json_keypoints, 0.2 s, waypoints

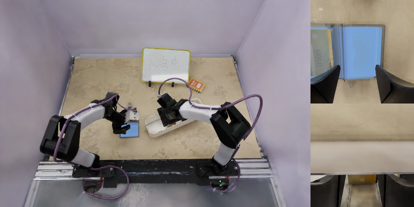R 255 -78 20, 35 12 -93, 39 -92 2, 54. L 217 166 33, -3 -56 -83, -100 -4 6, 63. Camera -159 13 957, 49 -1 -87, -1 -100 1
{"right": {"points": [212.9, -92.7, 131.9, 240.2, -44.2, 19.3, 268.8, -112.1, 21.2]}, "left": {"points": [220.7, 232.5, 132.3, 175.8, 164.1, 35.1, 258.9, 167.4, 30.1]}}

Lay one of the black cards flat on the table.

{"right": {"points": [211.1, -88.6, 145.1, 238.3, -42.8, 32.1, 265.4, -106.9, 34.1]}, "left": {"points": [220.6, 232.6, 132.2, 175.6, 164.1, 35.0, 259.2, 167.4, 30.1]}}
